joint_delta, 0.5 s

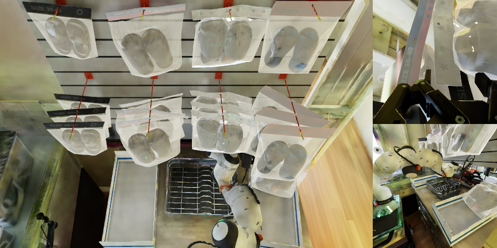R joints -48 63 56 -72 -122 102 -20, 775 -396 186, 21 -90 -38, -65 17 -74, 65. Camera -16 2 1504, 59 2 -80, 3 -100 0

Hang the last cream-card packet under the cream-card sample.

R514530487555471539485501
